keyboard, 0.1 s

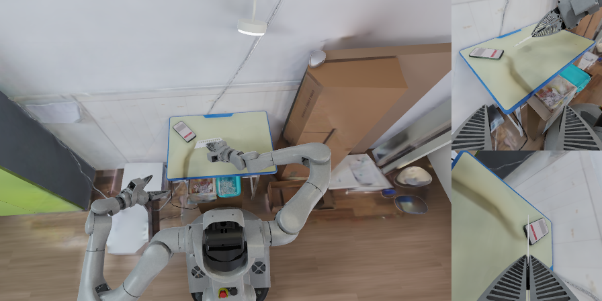R -127 1208 682, -56 58 59, -11 -76 64, 1. L -366 1176 437, 46 67 58, 78 0 -62, 119. Camera 1327, -2 88 47, 100 2 0

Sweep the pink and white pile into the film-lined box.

R> d3 f1 w6 i1 x1
